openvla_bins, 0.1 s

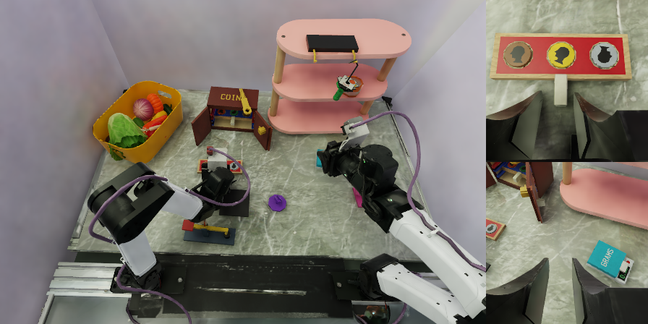R 230 -29 774, -34 -62 71, 94 -29 19, 26. L -87 54 954, 0 -48 88, 100 3 1, 35. Camera 846, 1 -55 -83

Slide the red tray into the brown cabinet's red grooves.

128 128 128 128 128 128 78 128 129 128 128 128 128 91
